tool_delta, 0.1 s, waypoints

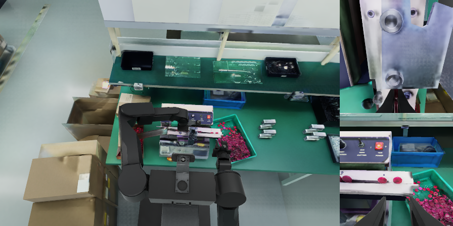R 310 1189 497, 3 29 96, 100 1 -3, 28. L 95 1214 593, 7 100 -2, -7 -2 -100, 4. Camera 1502, 1 86 51, 100 -1 0

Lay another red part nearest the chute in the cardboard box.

R499500500500500500501 L503501468502503501497
